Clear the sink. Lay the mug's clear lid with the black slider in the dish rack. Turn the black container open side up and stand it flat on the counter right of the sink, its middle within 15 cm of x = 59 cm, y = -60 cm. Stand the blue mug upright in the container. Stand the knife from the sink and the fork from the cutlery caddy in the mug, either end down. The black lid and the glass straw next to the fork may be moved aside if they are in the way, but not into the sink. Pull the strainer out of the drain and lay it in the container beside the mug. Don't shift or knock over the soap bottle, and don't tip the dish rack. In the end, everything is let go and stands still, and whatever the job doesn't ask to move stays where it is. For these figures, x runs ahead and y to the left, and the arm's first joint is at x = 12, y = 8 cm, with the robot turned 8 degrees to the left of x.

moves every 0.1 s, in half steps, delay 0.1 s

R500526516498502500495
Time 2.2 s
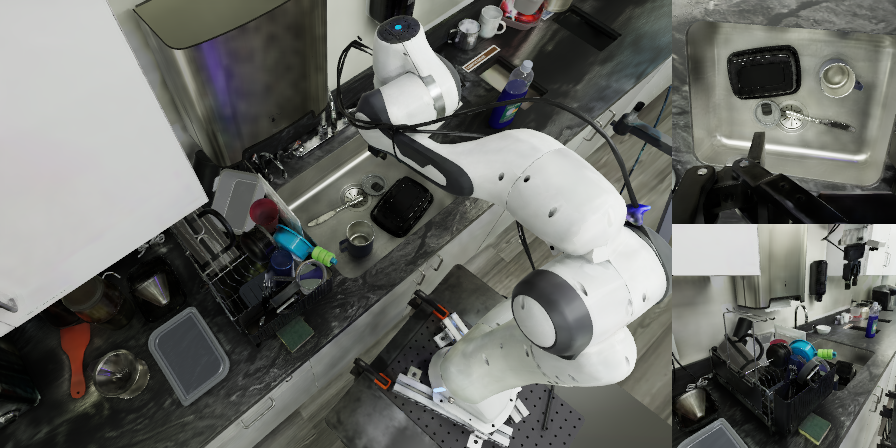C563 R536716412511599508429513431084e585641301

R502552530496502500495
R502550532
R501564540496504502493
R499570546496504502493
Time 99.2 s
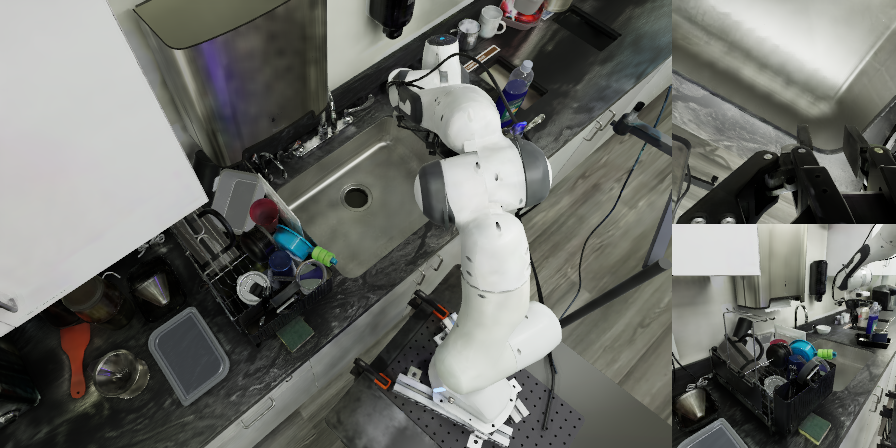C563 R572776452511598482534513593025e563663353

R467470441503490492500
R476474454503492492500
R472472451505492491500
R470472449505490491500
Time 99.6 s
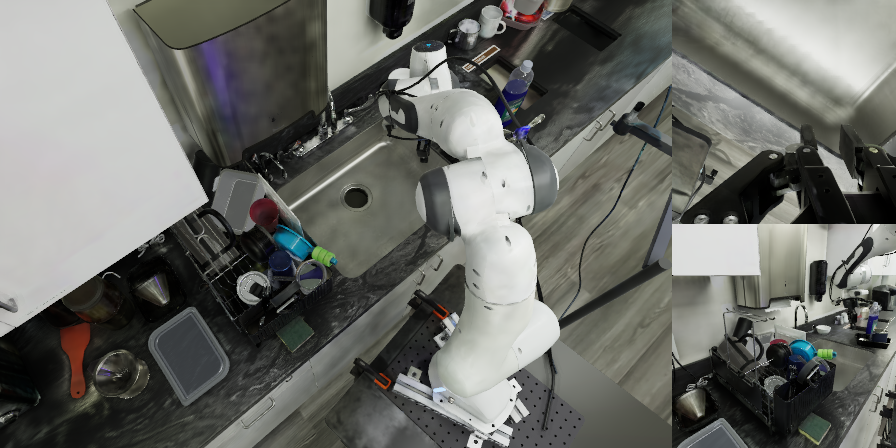C563 R564772442512597481527515595020e562657345

R465470444505488491500
R475474457505490491500
R471474455505488493500
R468474453505488493500
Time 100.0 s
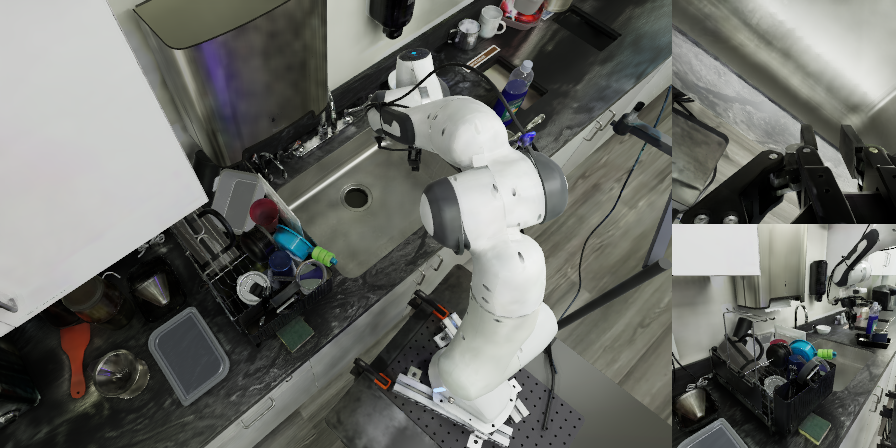C563 R557770434515597481520515597020e563653339

R463472446507486493500
R471474461507488493500
R469472457507488493500
R469472455509486493500
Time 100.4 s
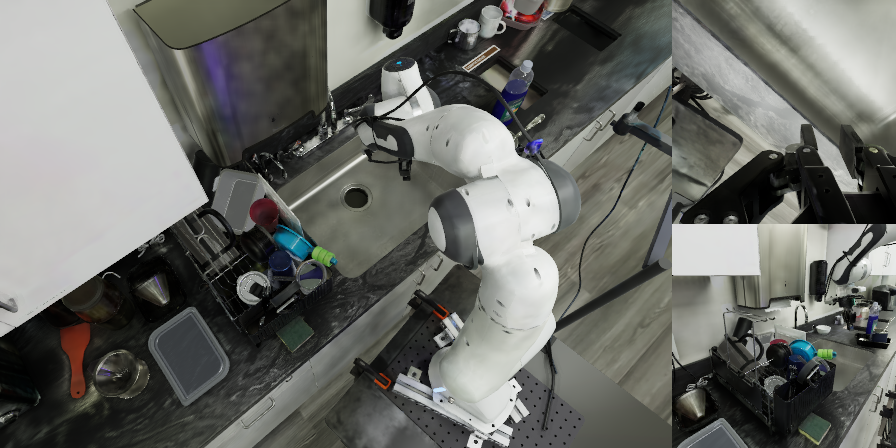C563 R549767424517597482511516598020e564648331

R464472450509484493500
R471474461509488495500
R469474459509486495500
R469472457509484495500
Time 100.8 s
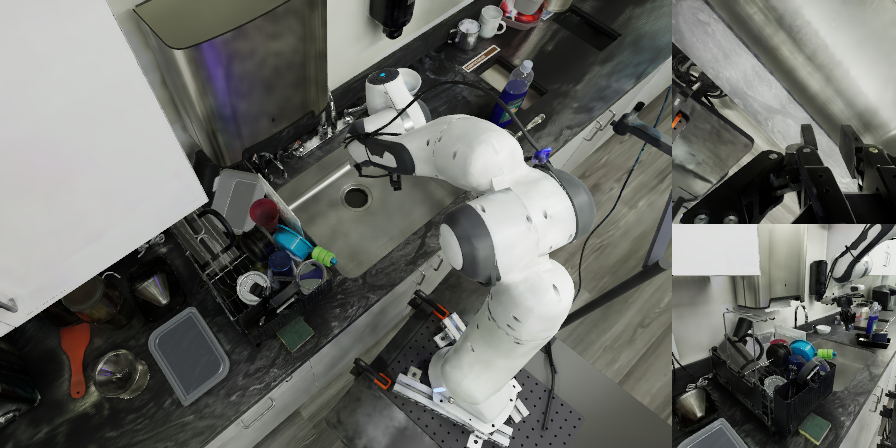C563 R541765414519597484502515599020e567645324

R462472452509482495500
R472474465509486495500
R469474463511484495500
R469474461511482495500
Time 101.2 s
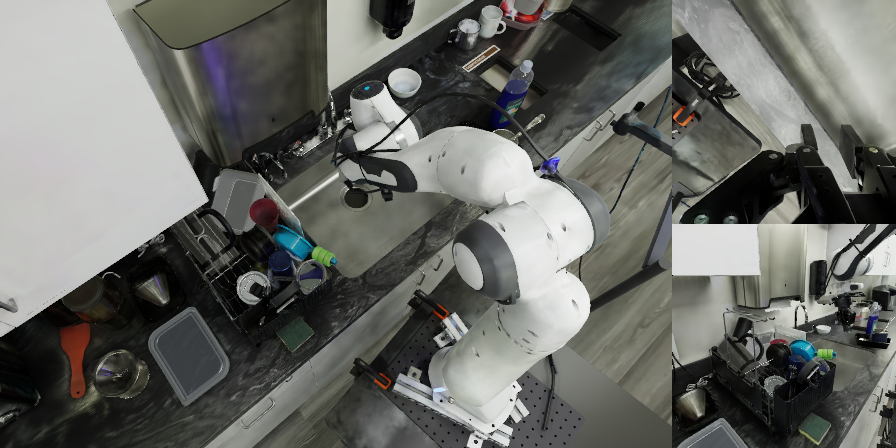C563 R534762405521597487491515598020e570643318

R462472452512480497500
R470474465512486497500
R467474464512484497500
R465474462512482497500
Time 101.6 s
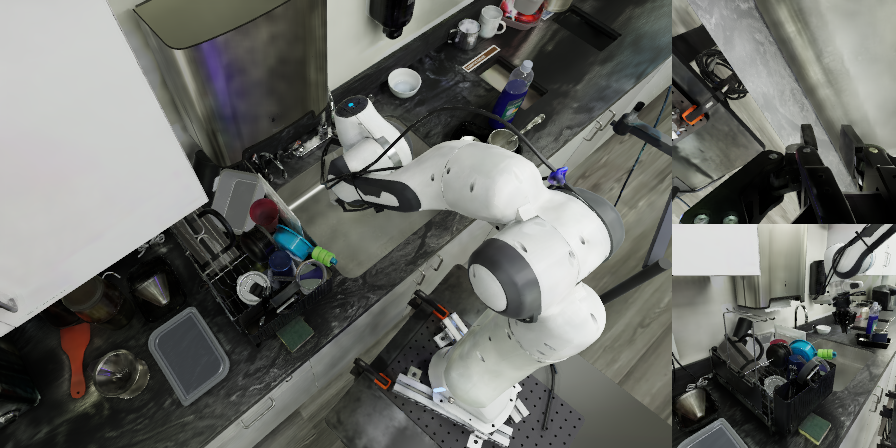C563 R528760395522597491480514597020e574642312

R459472457512480497500
R468476470512484497500
R466474466512484497500
R463474462512482497500
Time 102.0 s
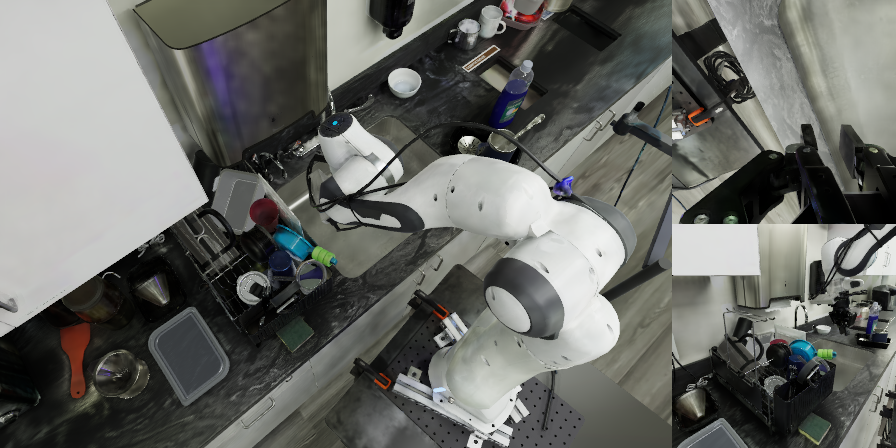C563 R521758387523597495469512594020e576641308

R458472455514478496500
R466474468512484497500
R464474466512482499500
R462474464512482499500
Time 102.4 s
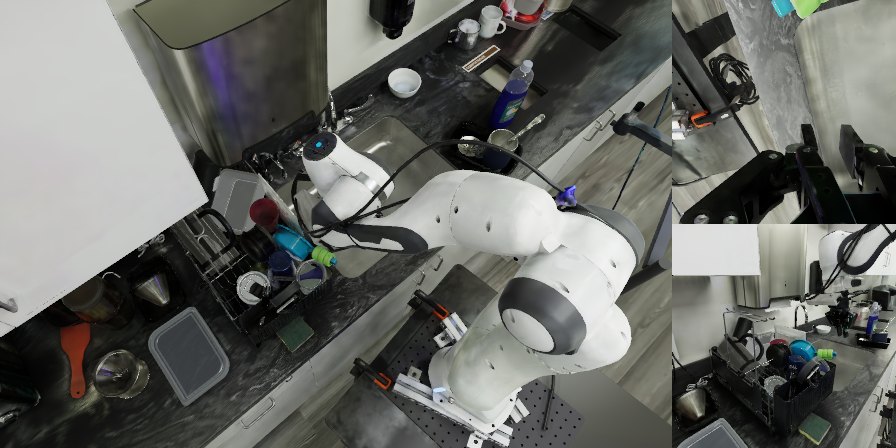C563 R514756376524597500457510590020e579640303

R455472457512478497500
R462474468512482497500
R460474467512482497500
R458474465512480497500
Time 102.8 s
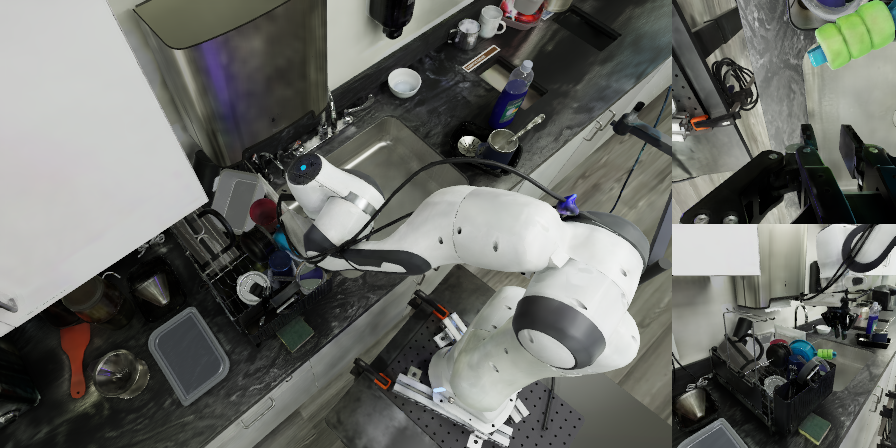C563 R508755368523597505447508585020e581640300

R451474458512478497500
R458476469510484497500
R456476467510482497500
R452478465510482499500
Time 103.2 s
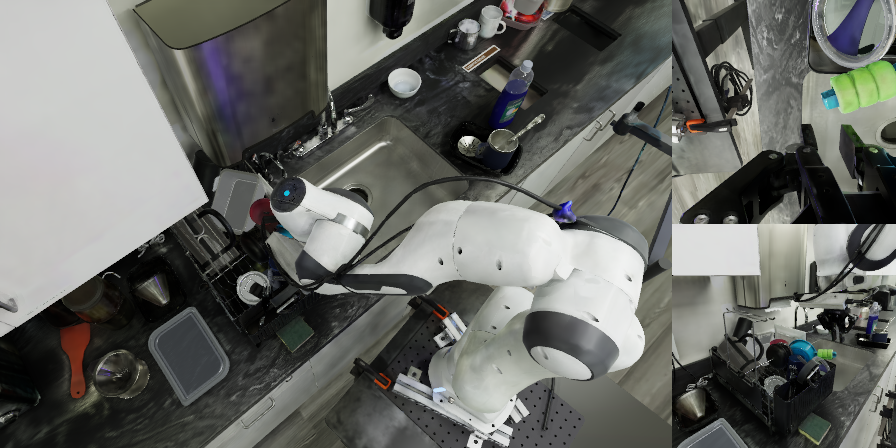C563 R501753359522597510437507578020e582640298

R444476456510478499500
R452478469510482499500
R446480468510482499500
R440480467510480499500
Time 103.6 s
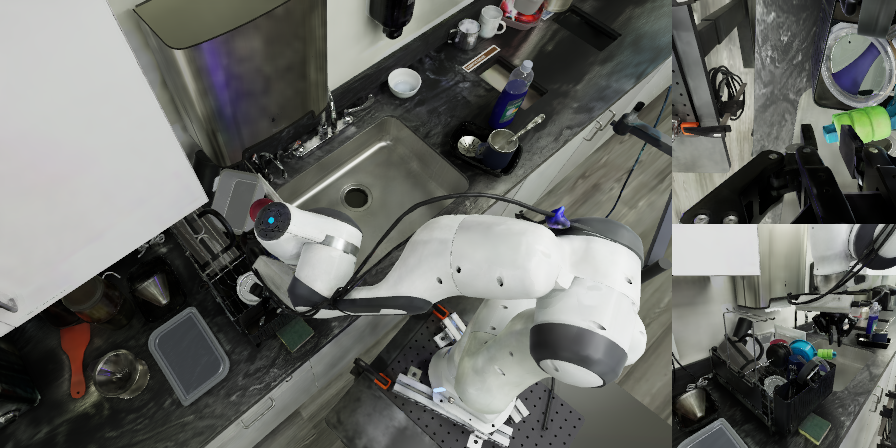C563 R494753350521597515428505570020e582640297

R429480460510478499500
R436480473508482499500
R428486474508482499500
R421492475508480499500
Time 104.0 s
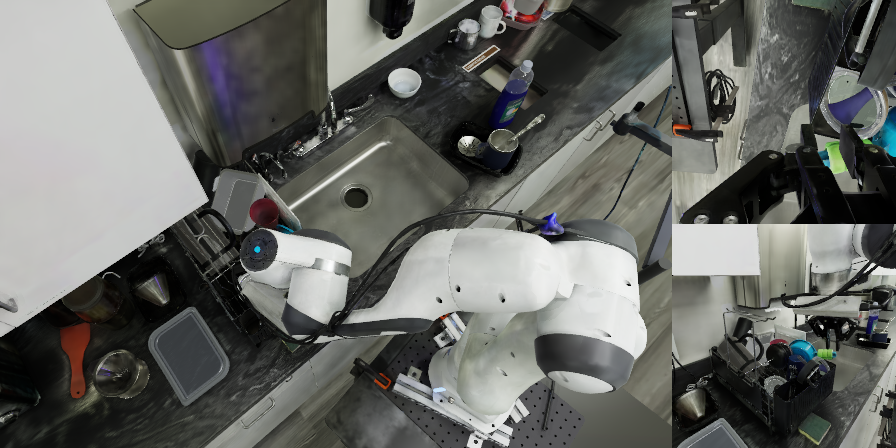C563 R488752340519596519421504561020e581640296

R410496468510476499500
R419498477508480499500
R413504476508480499500
R405510479508480501500
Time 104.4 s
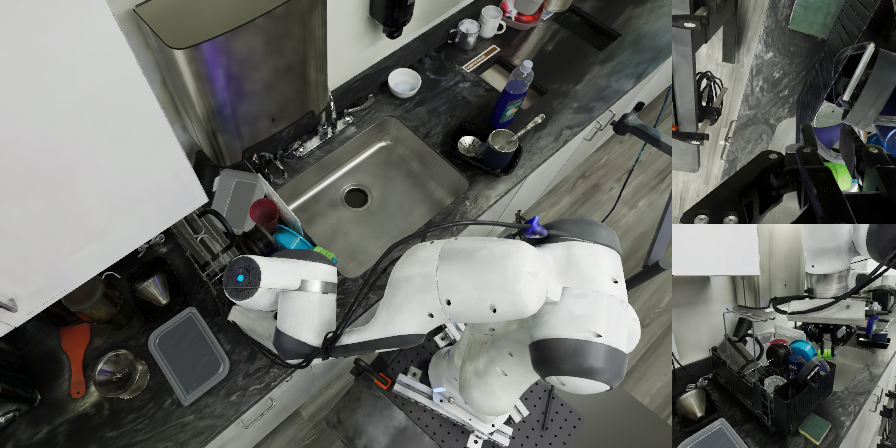C563 R480752332517596524414503550020e577641296

R394514474508478501500
R407512483506482501500
R406526489506484501500
R405534499506484501500
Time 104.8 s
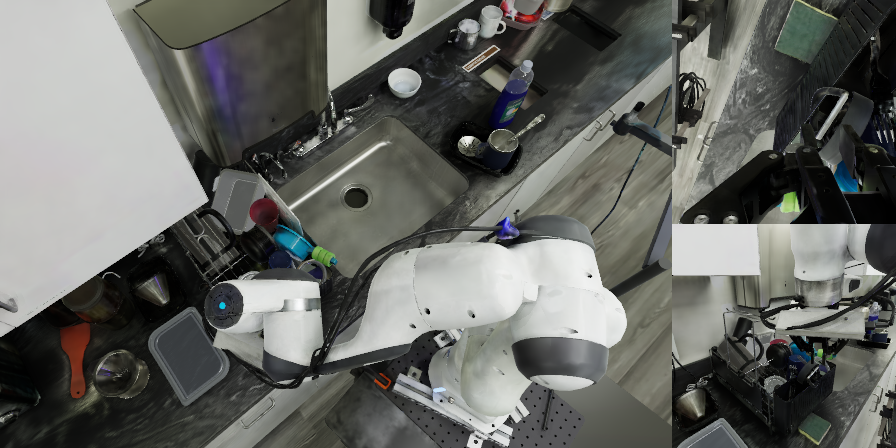C563 R471755326514595528408502540020e570641298

R406540503508486501500
R412540502506488501500
R424530507506492501500
R439528513504496504500
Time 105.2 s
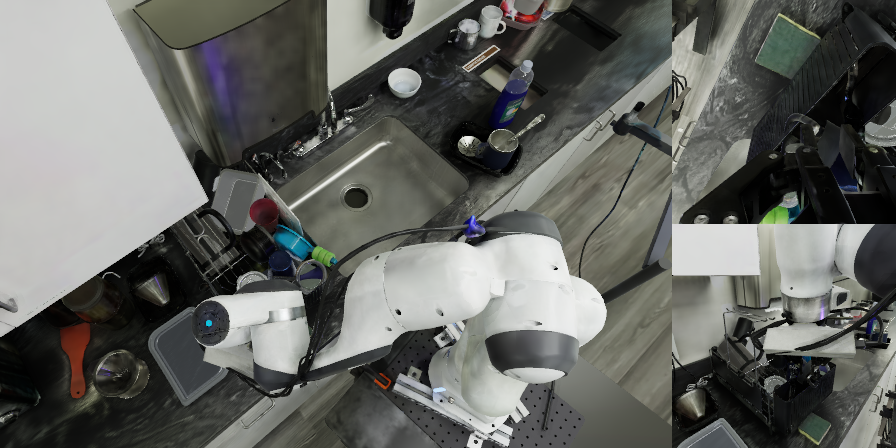C563 R463761324513595530405502532020e562642300

R448524518504500504500
R456524521504502504500
R458520523504502504500
R461520525504502504500
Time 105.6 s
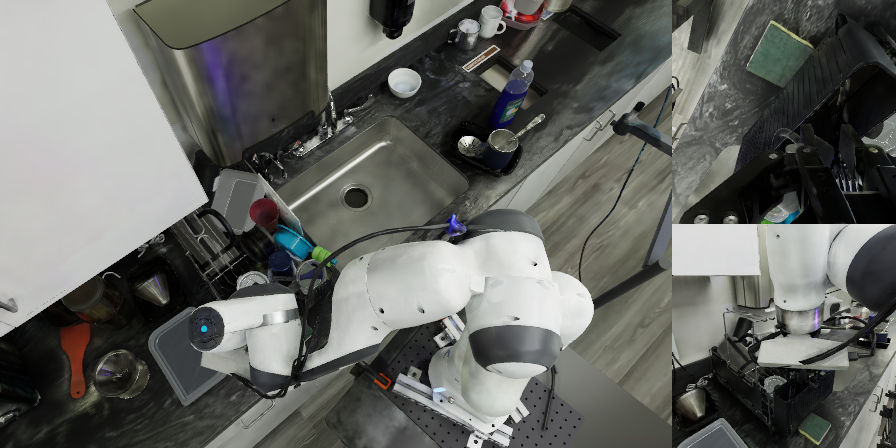C563 R461764323512594530405503530020e558643301

R461518525505502505500
R461518527505504505500
R461518527505504505500
R465514528504504504500
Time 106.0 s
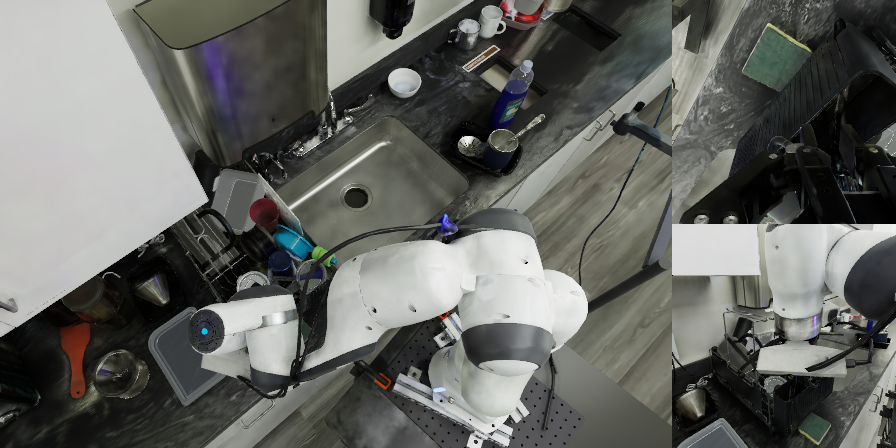C563 R460767324512594531404503529020e556644301

R465510526504504504500
R465504526505504505500
R465500524505504505500
R467500524505504505500
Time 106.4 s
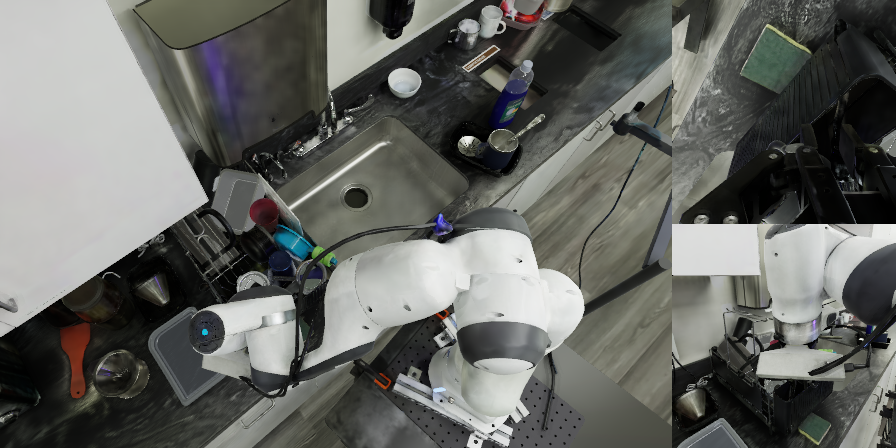C563 R460769324512594531404503528020e555644302

R467500526505504505500
R472500521502504504500
R480502515
R489502505
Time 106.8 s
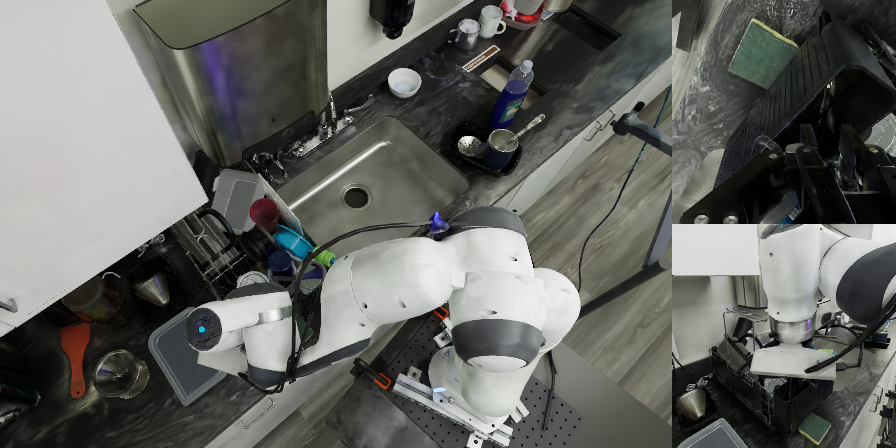C563 R457768327510594532405500530020e553645303

R494502501
hold
R504498500
R504496500
